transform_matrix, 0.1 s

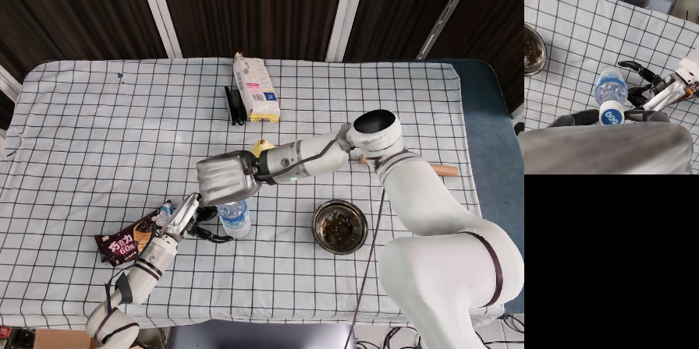R 443 25 222, 0 0 -100, -25 97 0, 29, tips -12 94 118, -26 120 141, -27 81 82, -41 82 70, -57 80 61. L 441 37 97, 3 -96 -27, 100 3 1, 97, tips -17 64 141, -9 150 147, 9 80 90, 27 80 84, 43 78 76. Camera 209 -42 856, 40 0 -92, -2 -100 -1
right matrix: -0.969 -0.246 -0.005 0.443 -0.246 0.969 0.002 0.025 0.004 0.003 -1.000 0.222; gripper: 0.029; thumb: -0.012 0.094 0.118; index: -0.026 0.120 0.141; middle: -0.027 0.081 0.082; ring: -0.041 0.082 0.070; little: -0.057 0.080 0.061
left matrix: 0.001 1.000 0.029 0.441 0.269 0.027 -0.963 0.037 -0.963 0.009 -0.269 0.097; gripper: 0.097; thumb: -0.017 0.064 0.141; index: -0.009 0.150 0.147; middle: 0.009 0.080 0.090; ring: 0.027 0.080 0.084; little: 0.043 0.078 0.076

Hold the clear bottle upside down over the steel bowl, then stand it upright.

right matrix: -0.969 -0.245 -0.006 0.443 -0.246 0.969 0.002 0.025 0.005 0.003 -1.000 0.222; gripper: 0.000
left matrix: -0.004 1.000 0.029 0.441 0.261 0.029 -0.965 0.032 -0.965 0.003 -0.261 0.097; middle: 0.009 0.080 0.089
